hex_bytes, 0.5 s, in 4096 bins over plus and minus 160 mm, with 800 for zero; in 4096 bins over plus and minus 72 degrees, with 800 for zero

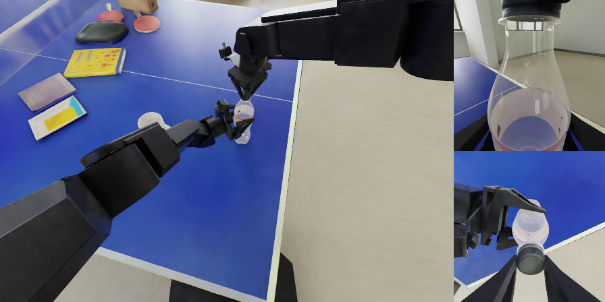R 56 426 441, -1 100 1, 71 0 70, 30. L 62 526 450, 87 -1 49, 49 0 -87, 60. Base. Camera 668, 0 86 50, 100 1 0

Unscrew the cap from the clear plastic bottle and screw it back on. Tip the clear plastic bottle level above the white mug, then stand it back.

80480F7D98017FA3B1FFF7EB81F8047FA7FC7FECFB800800800
